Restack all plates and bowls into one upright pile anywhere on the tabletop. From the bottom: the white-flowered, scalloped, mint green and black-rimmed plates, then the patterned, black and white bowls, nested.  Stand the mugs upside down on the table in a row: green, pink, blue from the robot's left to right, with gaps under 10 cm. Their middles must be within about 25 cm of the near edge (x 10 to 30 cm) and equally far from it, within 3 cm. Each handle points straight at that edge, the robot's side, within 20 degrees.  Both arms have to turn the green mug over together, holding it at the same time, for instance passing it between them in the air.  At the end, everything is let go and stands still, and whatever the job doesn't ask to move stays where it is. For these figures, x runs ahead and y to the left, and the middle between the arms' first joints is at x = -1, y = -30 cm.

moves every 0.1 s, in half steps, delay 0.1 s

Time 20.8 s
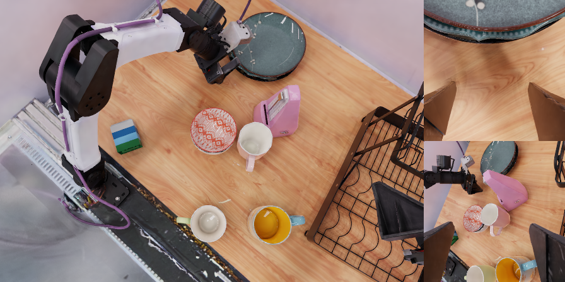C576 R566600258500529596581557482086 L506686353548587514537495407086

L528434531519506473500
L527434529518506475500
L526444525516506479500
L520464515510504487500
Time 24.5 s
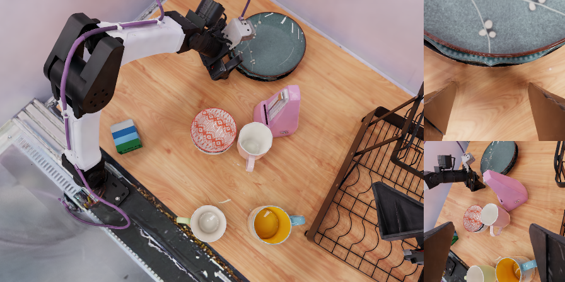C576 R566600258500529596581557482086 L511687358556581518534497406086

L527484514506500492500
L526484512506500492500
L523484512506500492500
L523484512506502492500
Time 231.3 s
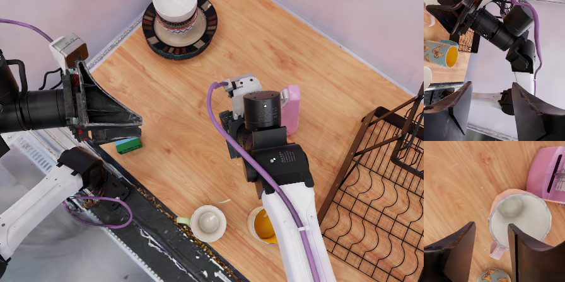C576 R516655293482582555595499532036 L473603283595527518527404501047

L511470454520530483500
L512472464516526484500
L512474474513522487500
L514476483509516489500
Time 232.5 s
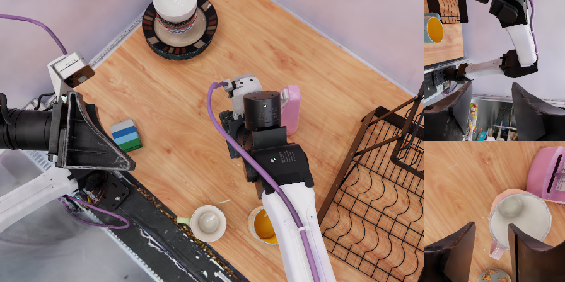C576 R516655293482582555595499532036 L473598268599515497514402484047

L516488513503498495500
L516488513
L516488513
L515490511
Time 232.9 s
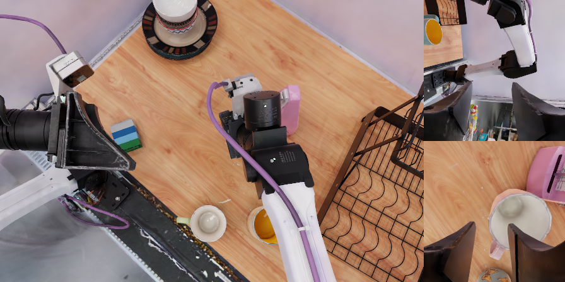C576 R516655293482582555595499532036 L473597268599513497513402483047

L513494510
L511500507
L505502503
hold
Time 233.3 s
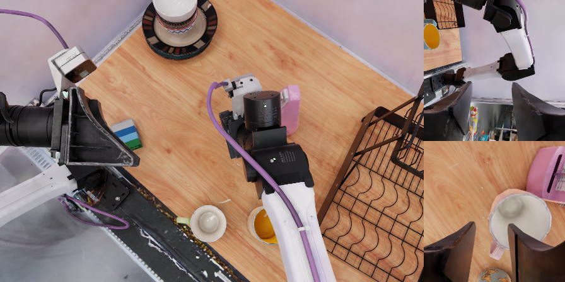C576 R516655293482582555595499532036 L475596270599513498512402483047

hold
hold
R500514500501498502500
R499530498500496500500
R499544498
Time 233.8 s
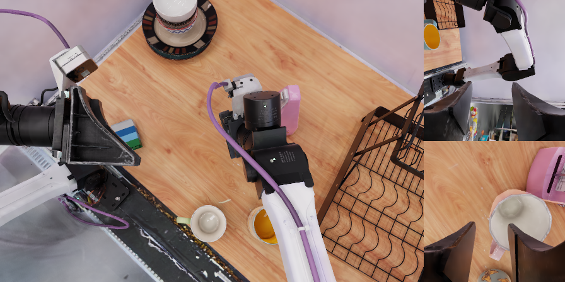C576 R516657293482582554595499532036 L475596270599513498512402483047

R498544501
R498542507
R498542507504496502500
R498530507
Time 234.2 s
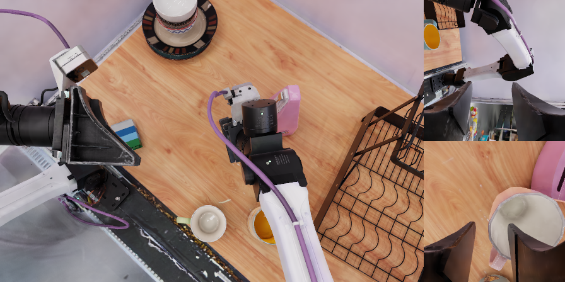C576 R516665292482583553595500532036 L475596270599513498512402483047

R498516507
R498504510
R498502507
R500504503
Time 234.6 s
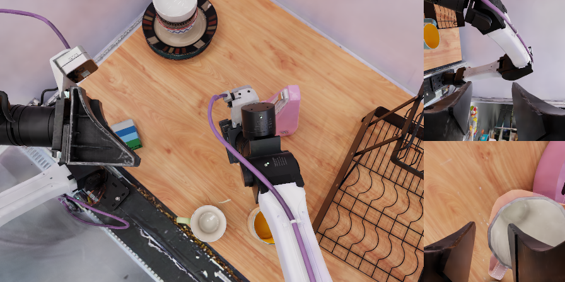C576 R516666292482582555595500532036 L475596269599512497512402483047

R500506503
R498506501500498500464
R500506500499498498463
R499504498499498498475
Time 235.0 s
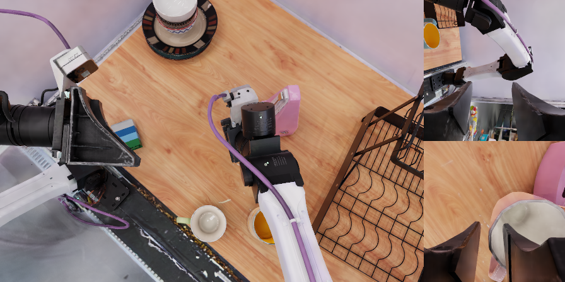C576 R515666293481581555594500533007 L475596269599513497512402483047

R500502497499500498493
R500502497499500498493
R503502497499500498493
R500474497503500513493
R500448497509502526493
R495422494516502541493
R485400489522502552493
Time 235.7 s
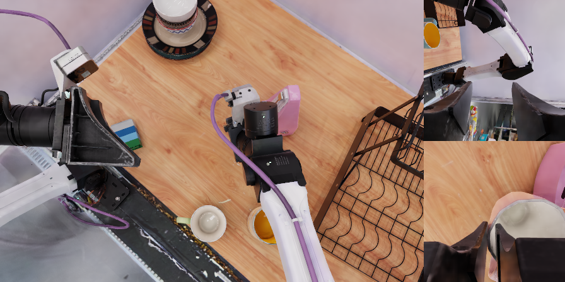C576 R517666293477580555594504534007 L475596269599513497512402483047

R476382481526504559493
R466366481530504561493
R463352490538506562493
R465342495544506562493
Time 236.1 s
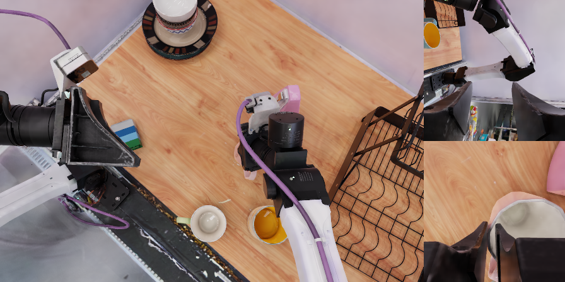C576 R515660286461572557592526530007 L475596269599513497512402483047

R466338497547506562493
R468338496547506562493
R466338494547504562493
R470358502543502548493
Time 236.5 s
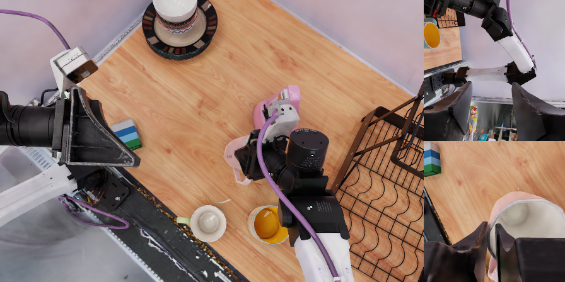C576 R513649283450555567585545527007 L475596269599513497512402483047

R470354499543500548493
R472350495544500549493
R474342485546502555493
R480354488543500545493
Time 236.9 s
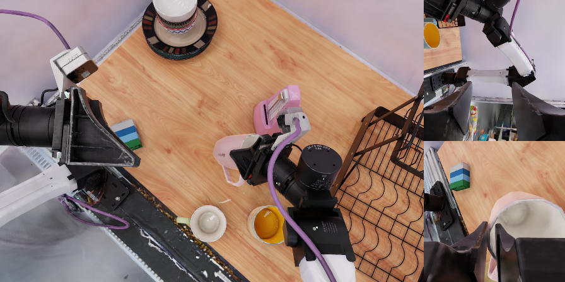C576 R511642281443540572576558528007 L475596269599513497512402483047

R477344488546500545493
R477340485548500548493
R478338477549502553493
R482352479543500542493
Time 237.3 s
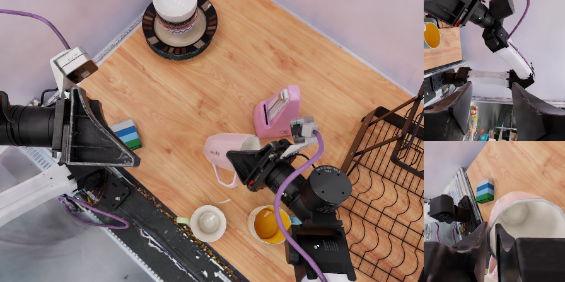C576 R509633279440523577565570530007 L475596269599513497512402483047

R485342479547502544493
R489356483543500532493
R488354473545502538493
R486348467546504545493
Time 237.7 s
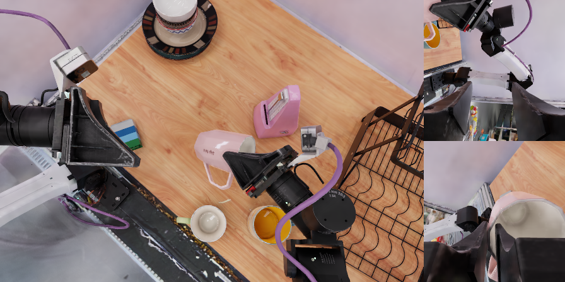C576 R507625278440508579554577534007 L475596269599513497512402483047

R485338460549504553493
R490350466546504542493
R489338465549506543493
R494354471544506534493
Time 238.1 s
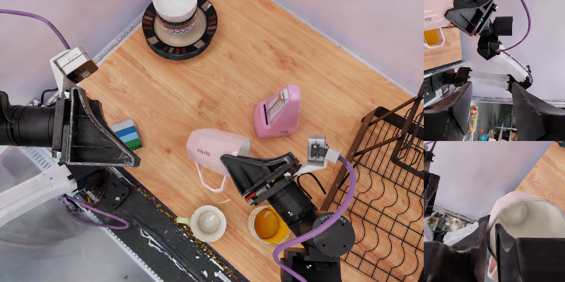C576 R506618275441492580541583538007 L475596269599513497512402483047

R497372474540506526493
R498372470538508530493 L512502495
R499372467539510535493 L521504491
R496370461540510539493 L528504487
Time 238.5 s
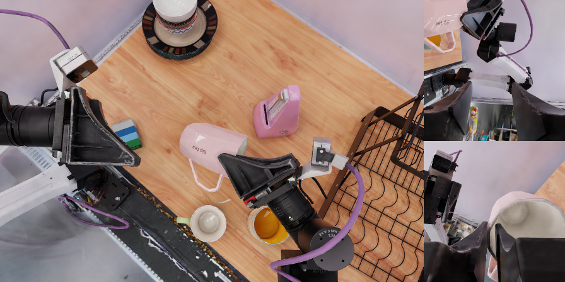C576 R505612274444483581534584542007 L475596267599513495512402482047

R498372463539508535493 L528504503499494498500
R503370463540508532493 L532506520497484500500
R507372465538508530493 L533508524497482500500
R508376462538508530493 L534508516496488501500
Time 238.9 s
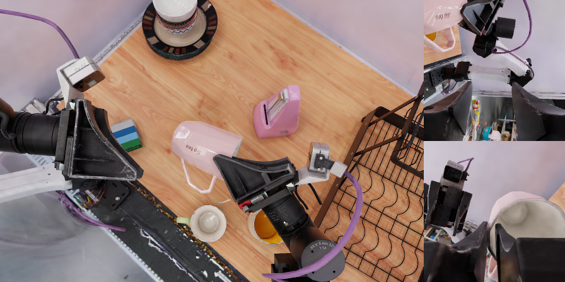C576 R503608273447475581527585544007 L477596265599512494511403480047

R506380461537508529493 L533510509496492501500
R506384461537508529493 L535510510496490501500
R508384460537508529493 L534510506496492501500
R509384461537508529493 L531508503496494501500
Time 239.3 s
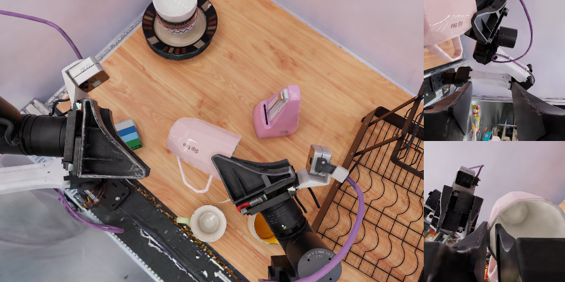C576 R502605272450469581522586546007 L479597265599513494511403480047

R512390461535506526493 L528506508496494501500
R513396463534506521493 L523506509496494501500
R513402463532506520493 L518508509496494501500
R512406464531506518493 L515508506
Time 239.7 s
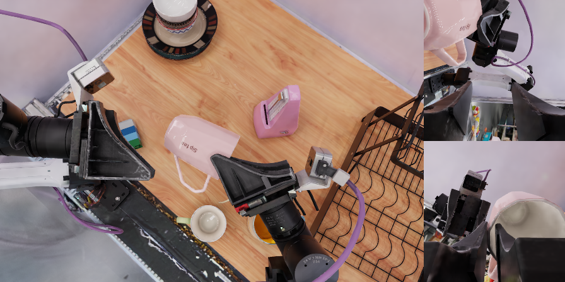C576 R503603272452466581520585548007 L480597265599513495512403480047

R512406464530504517493 L515508506
R510406463531504516493 L515506503
R510410465530504514493 L511506501
R508426472527502511493 L508502501
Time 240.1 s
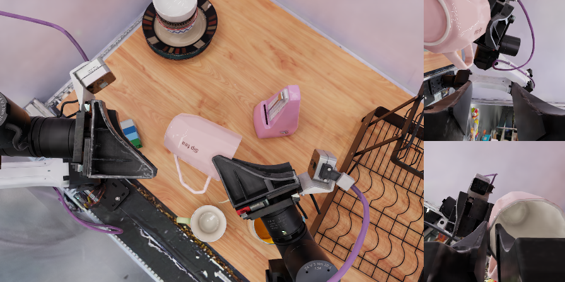C576 R503597269455460579517584552007 L482598265599513497512402482047

R504452483519502507493 L506500501
R502476496510500502493
R500490503
R498496504
